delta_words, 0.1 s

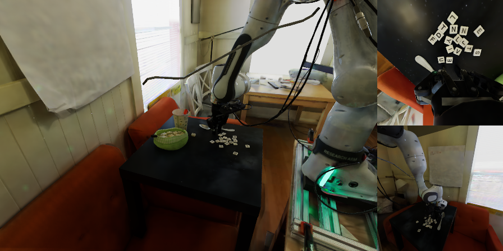R 152 505 869, 0 100 0, -81 0 -59, 35. Camera 518, 0 47 88, 100 0 0

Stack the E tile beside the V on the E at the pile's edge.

R up 1 near 2 tipaway 0 close 1
